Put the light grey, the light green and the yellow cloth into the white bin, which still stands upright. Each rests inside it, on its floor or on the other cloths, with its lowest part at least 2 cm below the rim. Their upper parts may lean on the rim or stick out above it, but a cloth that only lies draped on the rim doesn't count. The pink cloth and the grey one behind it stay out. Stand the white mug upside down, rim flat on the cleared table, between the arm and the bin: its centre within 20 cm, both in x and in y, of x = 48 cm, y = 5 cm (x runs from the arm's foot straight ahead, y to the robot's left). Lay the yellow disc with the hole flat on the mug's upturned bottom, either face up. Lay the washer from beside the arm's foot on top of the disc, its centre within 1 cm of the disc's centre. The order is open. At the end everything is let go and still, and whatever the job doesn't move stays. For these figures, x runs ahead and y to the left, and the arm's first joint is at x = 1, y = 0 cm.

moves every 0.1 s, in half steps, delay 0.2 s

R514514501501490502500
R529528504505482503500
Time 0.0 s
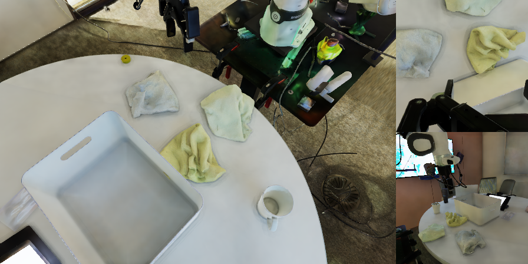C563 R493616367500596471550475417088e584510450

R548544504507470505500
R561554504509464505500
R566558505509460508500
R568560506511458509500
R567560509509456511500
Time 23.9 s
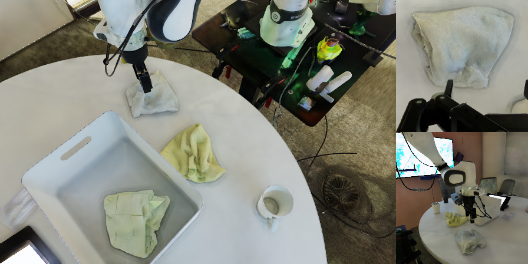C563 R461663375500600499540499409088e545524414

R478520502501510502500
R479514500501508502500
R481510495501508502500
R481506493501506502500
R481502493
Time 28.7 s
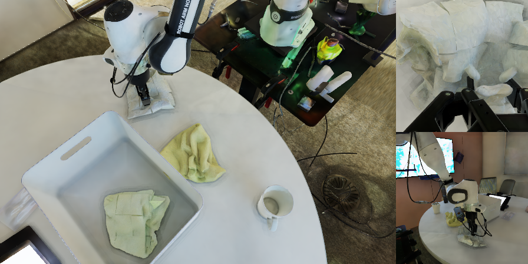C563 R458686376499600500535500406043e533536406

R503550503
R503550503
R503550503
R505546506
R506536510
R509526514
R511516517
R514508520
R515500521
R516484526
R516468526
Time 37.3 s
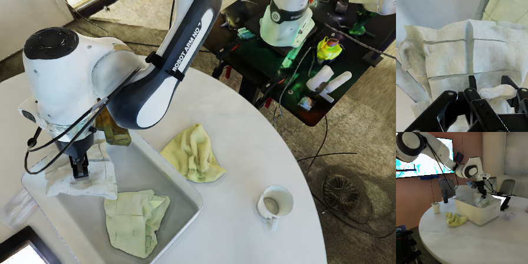C563 R434652298478595479536488408038e534555388

R497562505
R497560505
R497548505
R495544504
R495540504
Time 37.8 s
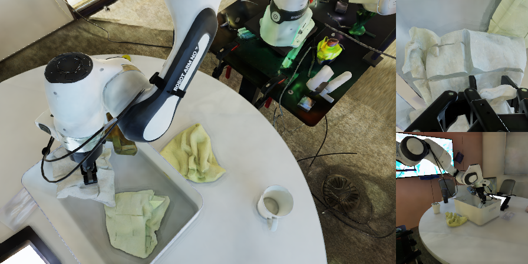C563 R434662299478595480536488407038e532560386

R495538504
R494536502
R494536502
R494534502
R494534502
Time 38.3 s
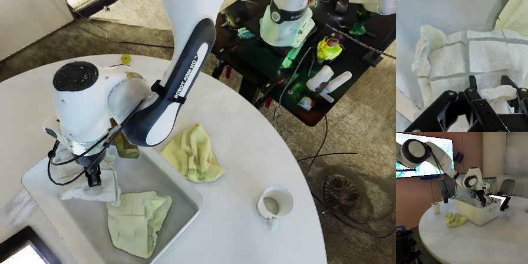C563 R434667299478595480536488407038e532562385

R494532502
R494526502
R494520502
R497518503
R497516503
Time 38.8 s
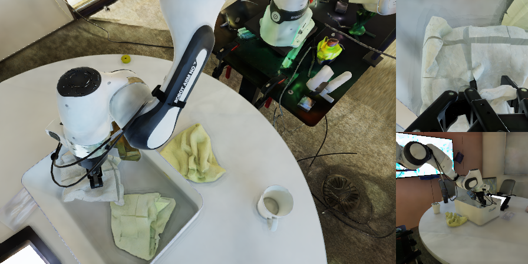C563 R434670299478595480535488407037e531564385

R497514503
R497512503
R500510503
R501506502
R501504502
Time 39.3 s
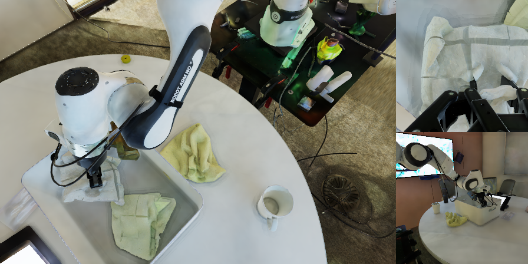C563 R433671299479595478537487408037e530565385

R501504502
R503504503
R503502503
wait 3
R501502502501500502540
R501502502501500502540
R501500502501500502540
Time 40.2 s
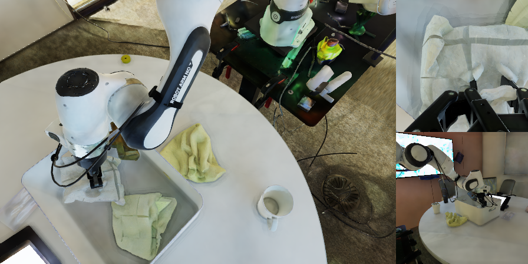C563 R433672299479595478537487408037e530566385

R501498502501500502531
R500492500500500503521
R499488498500500503511
R500488500
R501490502
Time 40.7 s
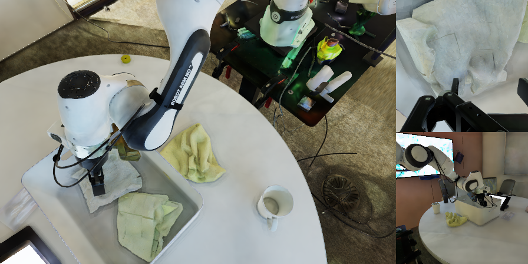C563 R434673299479595478537487408077e530566385

R501492504
R501492504
R501494504
R503496503
R503498503
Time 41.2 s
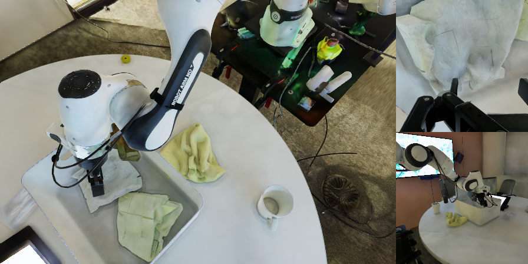C563 R433672299478595478537487408077e530566385

R504500502
R507478502502490499500
R507454502504480499500
R513420503507464499500
R518396503509454498500
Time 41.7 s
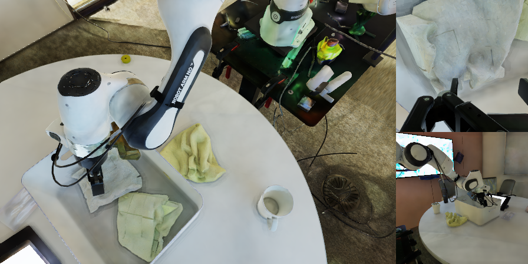C563 R433670299478595478540488409077e530563386

R525386505510448497510
R529386510510446497510
R540402514510444497508
R551418515510442497500
R567440517512442498500
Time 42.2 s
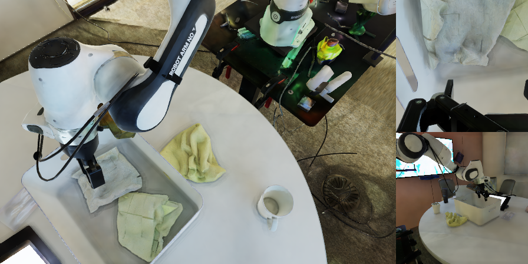C563 R437650299483596479565495424087e532553390

R578452518510442499500
R589470522510444499500
R597480526510446499500
R600488529509450498500
R601494530509452498500
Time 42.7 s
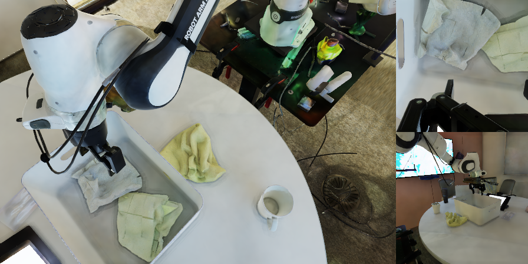C563 R450641300490598480587499451087e537543395

R598494530508452501500
R596494527508452501500
R593494524507454502500
R592494522505454503500
R590496521505454503500
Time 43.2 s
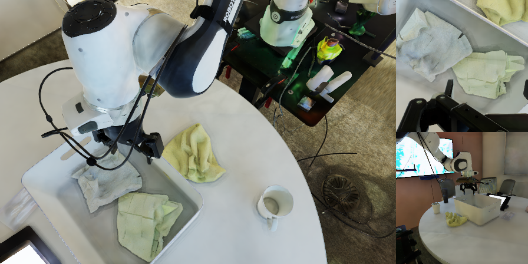C563 R469642305496599485598501478087e543533400

R588498518504454505500
R587504516504452505500
R584512513504452505500
R580520511504452505500
R576526510504452505500
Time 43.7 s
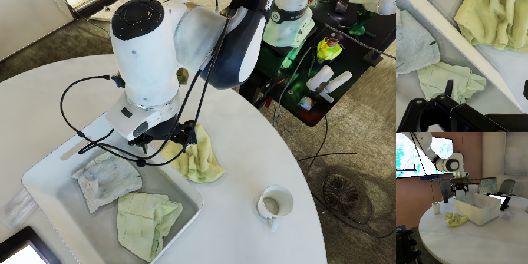C563 R488644309500600490600501508087e549527404

R572534508504452505500
R568540503503454503500
R564546501503454503500
R558550498503454503500
R533534493500466503500
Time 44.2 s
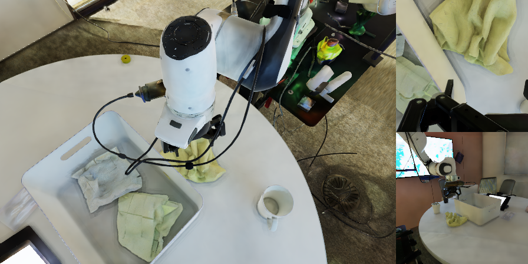C563 R504652314501600496593500536087e553525405

R524536488498468504500
R516538484498470504500
R513542481500472503500
R509534477498480501500
R503532472497482500500
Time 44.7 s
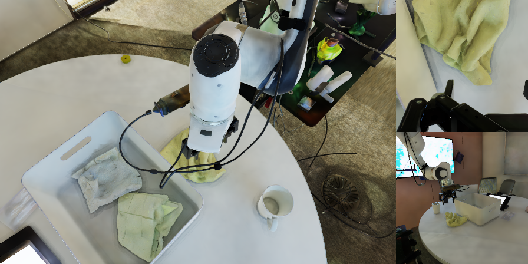C563 R513660317501600500583499555087e554525404

R497528471496484501500
R494528471496484501500
R494526471496486501500
R496524470496488501500
R494522468496488501500
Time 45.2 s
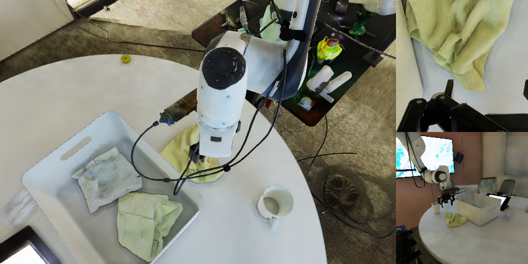C563 R515665318501600502578498563087e553527402

R494522468496488501500
R494522468496488501500
R492516468496492501500
R490510469496496501500
R489504468494498499500
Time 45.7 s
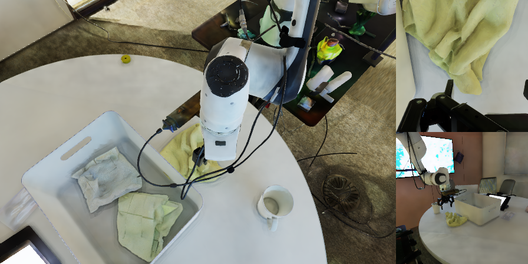C563 R516669318500600503574498568087e552528400

R487502466494498499500
R487502466494498499500
R487502466494498499500
R488502471
R489504478
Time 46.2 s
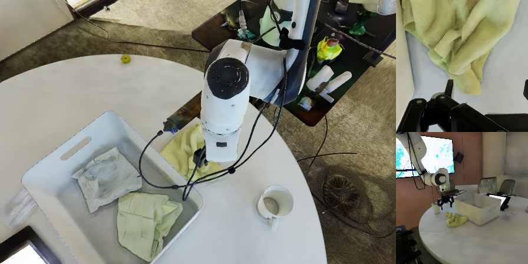C563 R516669317500600502573499568087e551529400

R493504485
R495502494
hold
hold
R501498504
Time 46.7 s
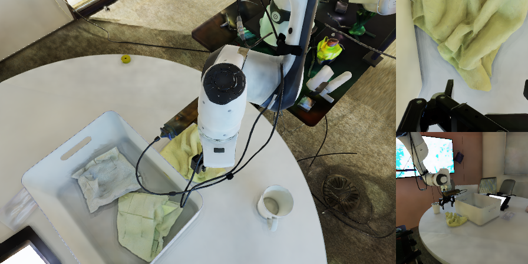C563 R515670314500600501573499569087e550531398

R503498503
R503498503
R503498503
R503498503
R503498503
R503498503
R503498503
R503498503
R503498503
R503498503
R503498503
R503498503
R504520502
R504548499
R505578493
R503604485
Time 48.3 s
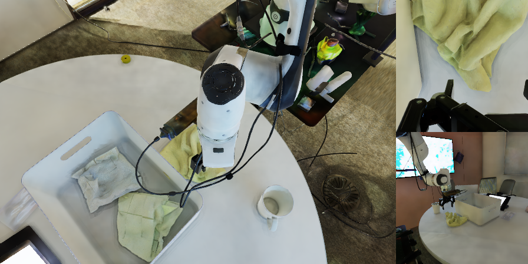C563 R515671314501600501573499569087e549532397

R500608482
R493604480
R489588478
R484578477499502506500
R485558482499502506460
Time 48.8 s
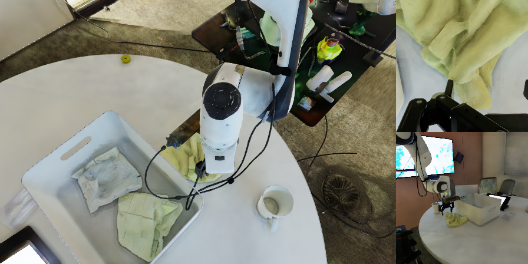C563 R518686314503600501572498569087e546538392

R486544486501502507460
R488534492502502506460
R493532498504502505460
R498534501504502502460
R500536503504502502460
